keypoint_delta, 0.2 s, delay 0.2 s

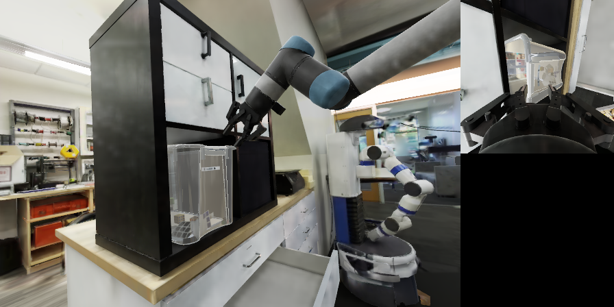R 14 -73 578, -61 67 41, 55 74 -38, 47. Camera 281, 0 -4 100, 100 6 0

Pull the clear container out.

R481497511503508500511509493
